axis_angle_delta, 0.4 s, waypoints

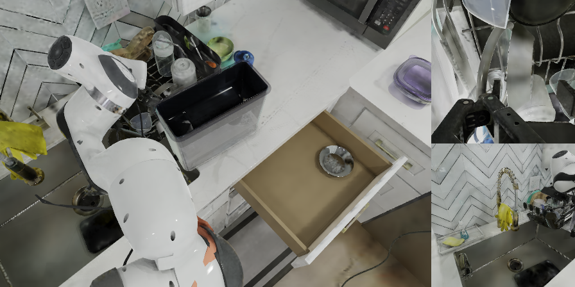R 750 259 406, 43 -24 -87, 68 72 14, 65. Camera 253 -13 1118, 44 7 -89, 16 -99 0

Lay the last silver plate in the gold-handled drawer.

position: 2.3 1.3 -1.9; rotation: 0.68 -0.73 0.01 1.1; gripper: 6.6
